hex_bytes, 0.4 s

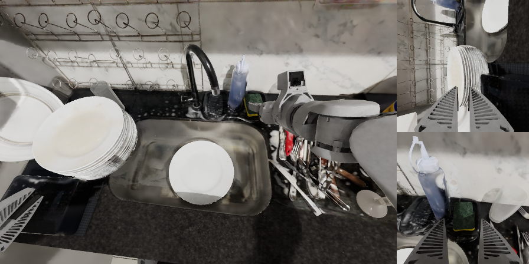R 199 452 364, -1 70 71, 100 -1 2, 75. L -423 388 56, 12 39 91, -5 92 -39, 24. Camera 717, -5 87 50, 100 6 0

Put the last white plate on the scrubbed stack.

8037FB7FA8008008005B5800800800800800800CDC
